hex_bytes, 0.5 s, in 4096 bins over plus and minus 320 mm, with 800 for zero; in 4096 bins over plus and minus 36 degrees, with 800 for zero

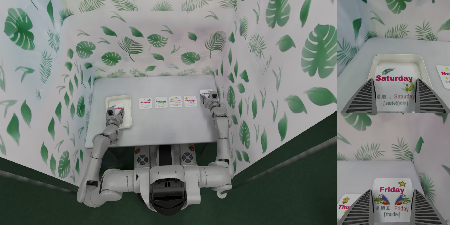R 296 1272 818, -5 57 82, 100 0 5, 92. L -370 1265 681, -15 60 79, 98 0 18, 92. Camera 1351, 0 88 47, 100 -1 0

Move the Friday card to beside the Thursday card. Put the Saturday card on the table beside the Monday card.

6D58058CD7F86A27ED4788A9AD98B874D80E884466
